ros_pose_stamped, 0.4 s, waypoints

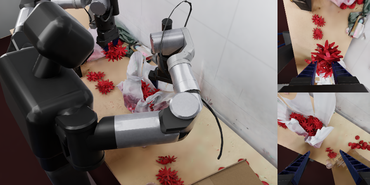R 423 -122 325, 18 9 -98, 51 -86 2, 103. L 397 274 281, 7 3 -100, 98 16 7, 44. Camera -114 -619 1141, 40 52 -75, 80 -61 0
right_pose: {position: {x: 0.4228, y: -0.1220, z: 0.3249}, orientation: {x: -0.959, y: -0.264, z: -0.101, w: 0.018}}
right_gripper: {position: 0.1031}
left_pose: {position: {x: 0.3965, y: 0.2736, z: 0.2810}, orientation: {x: 0.647, y: 0.762, z: 0.032, w: 0.018}}
left_gripper: {position: 0.0444}

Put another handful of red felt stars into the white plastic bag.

right_pose: {position: {x: 0.3957, y: -0.1711, z: 0.3064}, orientation: {x: -0.995, y: -0.079, z: -0.067, w: 0.013}}
right_gripper: {position: 0.1034}
left_pose: {position: {x: 0.4023, y: 0.1810, z: 0.3477}, orientation: {x: 0.708, y: 0.702, z: 0.061, w: 0.040}}
left_gripper: {position: 0.0000}
